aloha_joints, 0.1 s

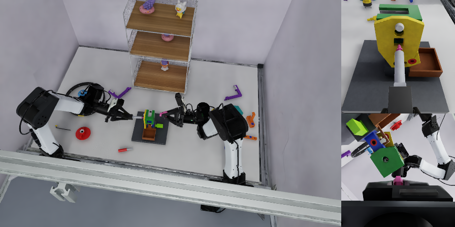R joints 32 114 38 76 -60 34, 265 -60 146, -3 100 0, -83 -3 56, 17. L joints -25 96 39 15 57 35, 260 125 96, 1 -92 -40, -100 -2 2, 20. Camera -390 -180 1202, 53 7 -84, 15 -99 1
[-0.435, 1.677, 0.673, 0.269, 0.996, 0.608, 0.21, 0.558, 1.983, 0.669, 1.323, -1.042, 0.597, 0.17]

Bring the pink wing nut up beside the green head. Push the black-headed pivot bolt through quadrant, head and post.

[-0.423, 1.650, 0.672, 0.234, 1.001, 0.642, 0.00, 0.558, 1.983, 0.669, 1.323, -1.041, 0.597, 0.00]
